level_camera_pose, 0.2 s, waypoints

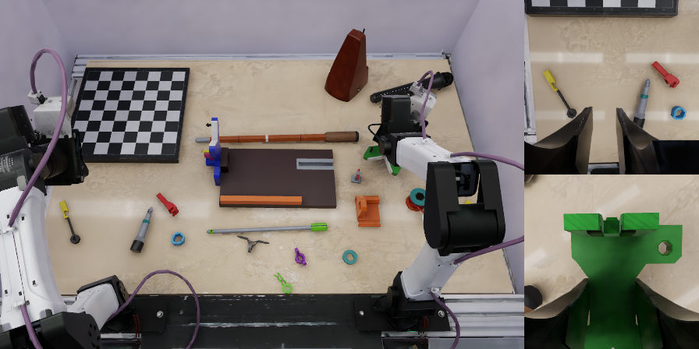R 331 897 584, 41 65 64, 83 3 -56, 40. L -377 726 407, -1 76 64, 100 1 0, 21. Camera 957, -1 88 48, 100 1 0
R583724396541565564583503444040 L406682352499576564600501500021

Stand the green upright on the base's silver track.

R587727393558566548563500422029 L406682352499576565600501500021
